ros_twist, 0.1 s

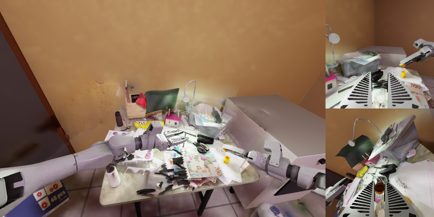R 515 -300 105, 72 58 -38, 16 -67 -73, 26. L 553 -73 147, 43 -88 -19, -90 -44 1, 43. Base. Camera 49 31 648, 83 1 -55, 3 -100 2

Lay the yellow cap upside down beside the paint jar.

right_twist: {linear: {x: -0.014, y: -0.031, z: -0.026}, angular: {x: -0.42, y: -0.11, z: 0.05}}
right_gripper: {position: 0.016}
left_twist: {linear: {x: 0.020, y: 0.059, z: -0.003}, angular: {x: 0.03, y: 0.03, z: 0.16}}
left_gripper: {position: 0.044}
cmd_vel: {linear: {x: 0.000, y: 0.000}, angular: {z: 0.00}}
